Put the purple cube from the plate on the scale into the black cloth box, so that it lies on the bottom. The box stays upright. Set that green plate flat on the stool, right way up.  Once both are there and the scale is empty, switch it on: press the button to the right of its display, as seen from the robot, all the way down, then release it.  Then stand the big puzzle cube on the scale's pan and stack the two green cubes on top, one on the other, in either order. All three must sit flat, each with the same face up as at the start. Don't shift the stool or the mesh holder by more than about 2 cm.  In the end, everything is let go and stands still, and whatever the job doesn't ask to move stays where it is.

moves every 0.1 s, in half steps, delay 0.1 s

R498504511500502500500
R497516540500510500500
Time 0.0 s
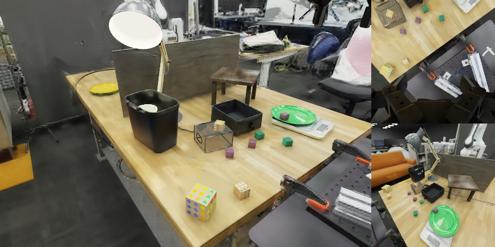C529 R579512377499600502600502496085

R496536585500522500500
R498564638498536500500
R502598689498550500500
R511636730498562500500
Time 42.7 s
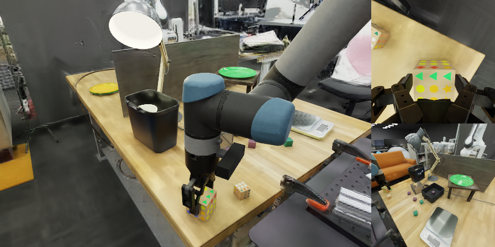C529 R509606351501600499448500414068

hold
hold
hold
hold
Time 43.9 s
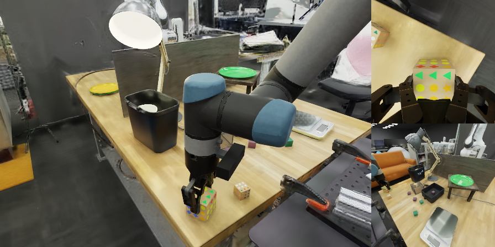C529 R508606351500600500448500414052

R514418517500502500460
R528394532500506500460
R543378549500508500490
R556370561500512500490
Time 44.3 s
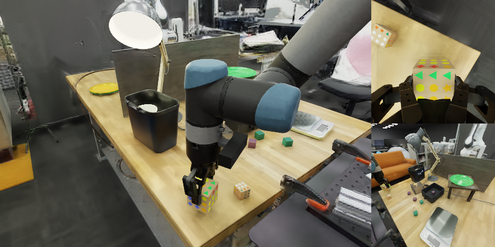C529 R510596354500600500447500415052

R566366571500512500490
R574364577500514500490
R579362582498514500490
R584362587498514499490
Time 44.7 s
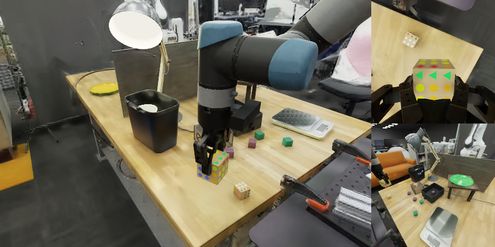C529 R518580362500600500443500418052

R565394567498510500490
R546426547500508500490
R527456527
R513476513
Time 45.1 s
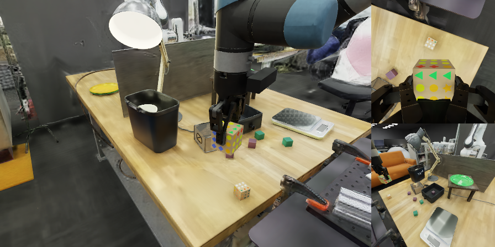C529 R525569370500600500439500421052

R506486509
R503490505
R501494504
R500496502
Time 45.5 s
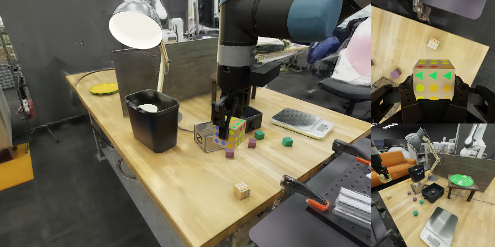C529 R526567370500600500439500421052

hold
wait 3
R503504514
R515510556
R536522619500504500490
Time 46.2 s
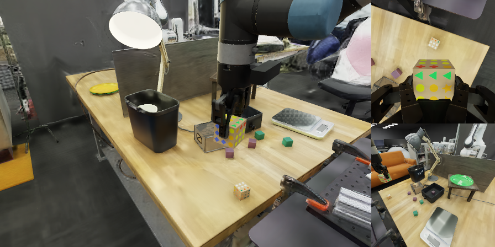C529 R526567371500600500439500421052

R570534691500506500490
R613548759500510500490
R601542718500508500490
R644552751500510500490
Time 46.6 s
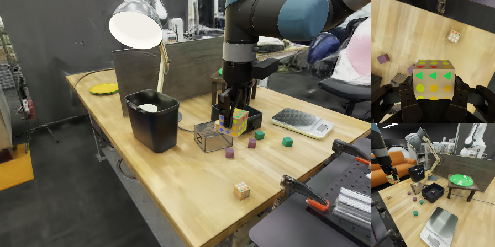C529 R535571395500600500437500423052

R616540684500508500490
R665552718500510500490
R632542664500508500490
R686554696500508500490
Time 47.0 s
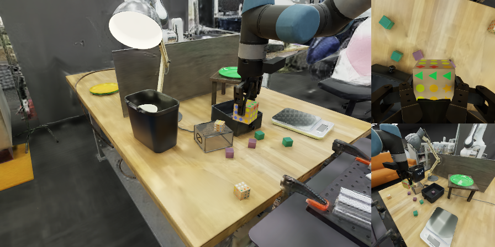C529 R551576419500600499434500425052

R648544648500506500490
R701556670500508502490
R657544625502506501490
R701554637502508501490
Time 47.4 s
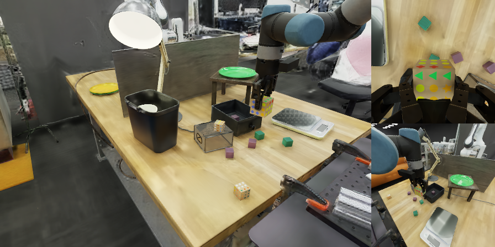C529 R572582439500600499432499427052

R723558632502508500490
R683548604500506500490
R680546591500506500490
R643538565
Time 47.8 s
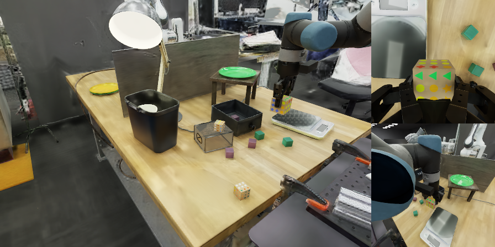C529 R595587453500600499430500429052

R601528544
R564518528
R535512516
R516508508
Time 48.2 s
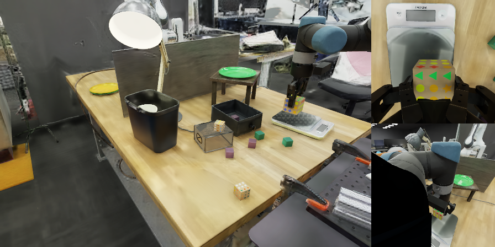C529 R606590458500600499429499430052

R507506504
R503504503
R501504504
hold
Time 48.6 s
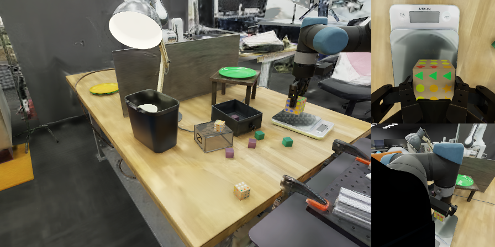C529 R607591458500600499429500430052

hold
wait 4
R500510498
R500522498
R500534498
